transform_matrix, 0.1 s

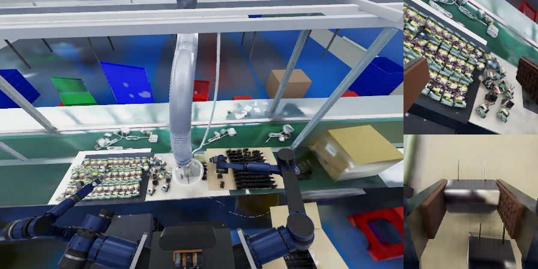R 614 -162 50, 50 5 -87, 10 -99 0, 40. L 320 529 366, 79 0 -61, 31 -86 40, 75. Camera -82 -44 1189, 65 -1 -76, -4 -100 -2
right matrix: 0.861 0.102 0.498 0.614 0.090 -0.995 0.049 -0.162 0.501 0.003 -0.866 0.050; gripper: 0.040
left matrix: 0.523 0.311 0.794 0.320 0.509 -0.861 0.002 0.529 0.684 0.403 -0.608 0.366; gripper: 0.075

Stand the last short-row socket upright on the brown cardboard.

right matrix: 0.863 0.078 0.499 0.621 0.069 -0.997 0.037 -0.164 0.501 0.003 -0.866 0.046; gripper: 0.035
left matrix: 0.522 0.312 0.794 0.320 0.509 -0.861 0.004 0.529 0.685 0.402 -0.608 0.365
